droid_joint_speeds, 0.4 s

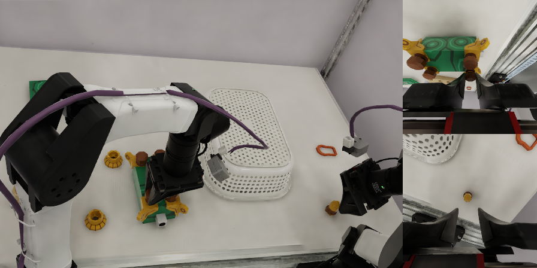R joints -40 51 33 -57 -27 -61, 148 -363 72, 46 20 -87, 42 -91 2, 53. L joints -54 97 73 -67 -2 26, 172 101 90, 1 2 -100, -98 -17 -1, 27. Camera -249 190 731, 66 -24 -71, -15 -97 19

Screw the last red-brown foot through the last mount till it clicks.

[0.00, 0.00, 0.00, 0.00, 0.00, 0.00, 0.41, 0.01, 0.01, 0.01, -0.01, 0.00, -0.01, 1.00]
